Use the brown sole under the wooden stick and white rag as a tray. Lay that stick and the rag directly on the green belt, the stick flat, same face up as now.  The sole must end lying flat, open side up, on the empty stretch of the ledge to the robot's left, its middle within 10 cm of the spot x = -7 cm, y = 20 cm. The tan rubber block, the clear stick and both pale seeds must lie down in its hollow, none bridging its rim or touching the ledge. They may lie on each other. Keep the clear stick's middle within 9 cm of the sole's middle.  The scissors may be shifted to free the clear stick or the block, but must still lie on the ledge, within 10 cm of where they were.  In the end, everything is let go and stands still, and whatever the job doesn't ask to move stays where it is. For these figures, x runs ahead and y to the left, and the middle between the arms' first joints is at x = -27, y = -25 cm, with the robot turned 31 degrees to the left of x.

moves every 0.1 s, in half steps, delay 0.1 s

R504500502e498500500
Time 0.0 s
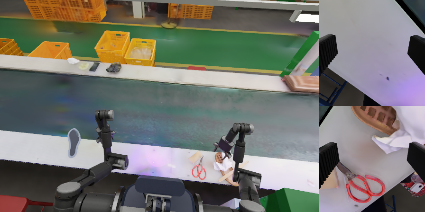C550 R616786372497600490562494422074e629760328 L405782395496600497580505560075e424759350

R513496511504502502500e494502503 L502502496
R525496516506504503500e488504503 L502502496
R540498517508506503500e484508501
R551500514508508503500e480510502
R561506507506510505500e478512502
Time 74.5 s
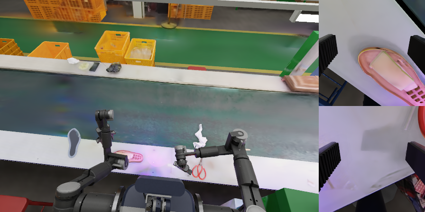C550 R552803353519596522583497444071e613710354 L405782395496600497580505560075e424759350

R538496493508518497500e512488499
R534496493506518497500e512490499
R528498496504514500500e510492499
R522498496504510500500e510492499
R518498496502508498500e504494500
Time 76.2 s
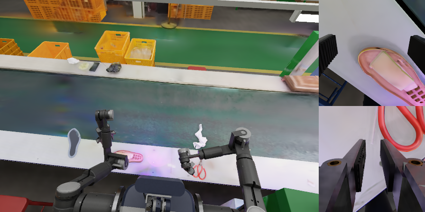C550 R562803351524594524572499431015e617705354 L405782395496600497580505560075e424759350

R504502504
R504502502
R502508502e496486502
R502514502e496486502
R504510504
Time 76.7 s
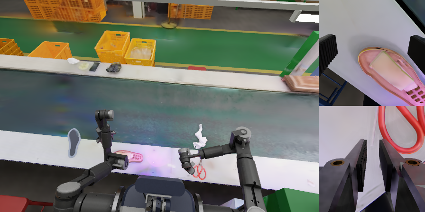C550 R563804352524594524572499431015e617704354 L405782395496600497580505560075e424759350

R502510502
R502510500
R502510500
R502508500e494488503
R502508502e496484502
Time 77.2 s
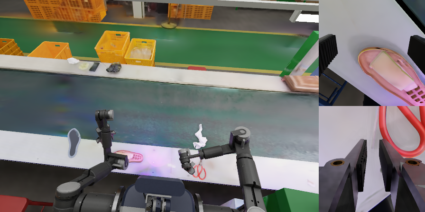C550 R563807352524594524572499431015e617703355 L405782395496600497580505560075e424759350

R504504506
R504504506
R504504506
R504504504
Re496484500
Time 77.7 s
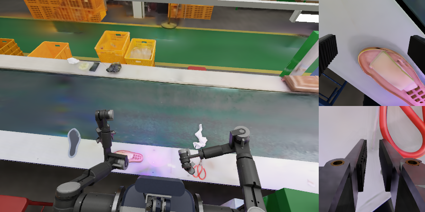C550 R564808353524594524572499431015e616701355 L405782395496600497580505560075e424759350

R502502502e496480502
R504500506
R504502504
R504504502
R502504502
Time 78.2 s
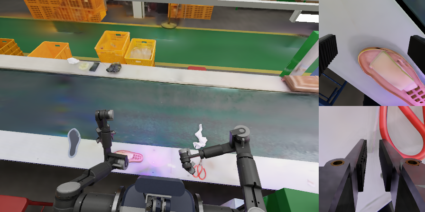C550 R564808353524594524572499431015e616699355 L405782395496600497580505560075e424759350

R502504502
R502504502e496484500
R502504502e494482501
R502502504
hold
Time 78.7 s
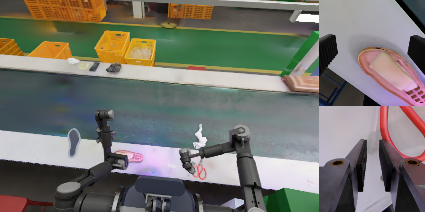C550 R565809354524594524572499431015e616698355 L405782395496600497580505560075e424759350

R500504500
R502504500
R502504500
Re494488501
Re494488501
hold
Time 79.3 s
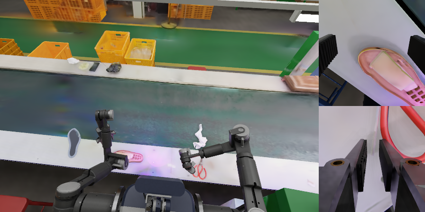C550 R565809354524594524572499431015e615696355 L405782395496600497580505560075e424759350

hold
hold
R500502500500502500495
R500504500500502500495
R502502500502500500495
R498500500502500502495
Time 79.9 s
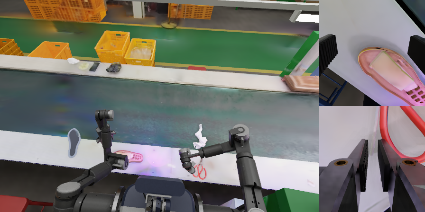C550 R565809354525594525572499430010e615696355 L405782395496600497580505560075e424759350

R500500498500500500495
R500500500500500500495
R500500500500500500495
hold
hold
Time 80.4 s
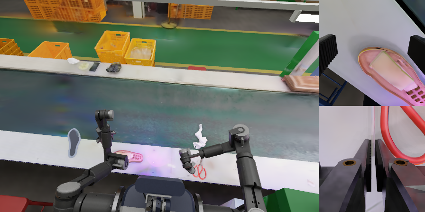C550 R565809354524594524572499431004e615696355 L405782395496600497580505560075e424759350

R500500500500502500507
R494494495
R489488489
R491482493
R496478496
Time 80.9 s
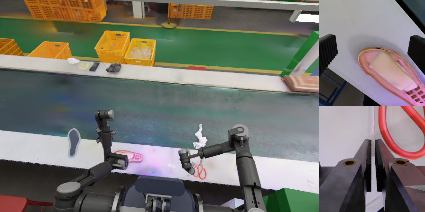C550 R564808352525594524571499430004e614695355 L405782395496600497580505560075e424759350

R498476500e494468499
R498474500e494466499
R500482504
R500494502
hold
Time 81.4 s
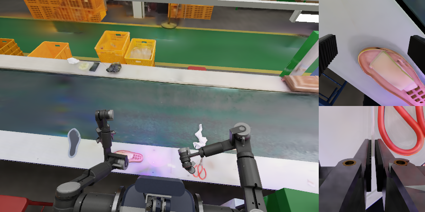C550 R564803352524594524572499430004e613691355 L405782395496600497580505560075e424759350

hold
R498500500e498500500
R492500503500496500500e496502500
R486500505498492500500e494504501
R478502506498490500500e494506501
R473502508496486500500e490508503
R465502509494482501500e488508503
